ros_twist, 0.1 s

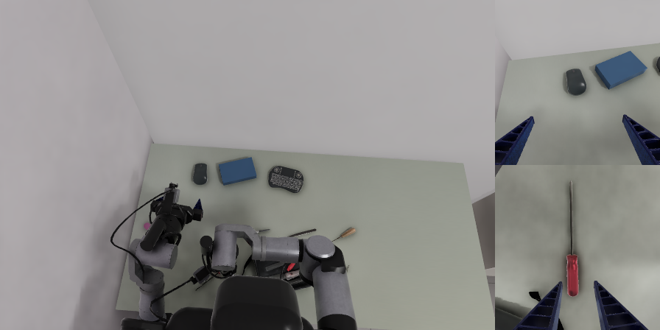R 246 88 65, -11 14 -98, 75 66 1, 38. L 442 226 199, 81 -11 -58, -13 -99 1, 103. Camera 77 -4 1336, 40 2 -91, 6 -100 1

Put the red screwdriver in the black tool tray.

right_twist: {linear: {x: -0.005, y: -0.017, z: -0.104}, angular: {x: -0.02, y: 0.02, z: -0.01}}
right_gripper: {position: 0.038}
left_twist: {linear: {x: 0.000, y: 0.000, z: 0.000}, angular: {x: 0.00, y: 0.00, z: 0.00}}
left_gripper: {position: 0.103}
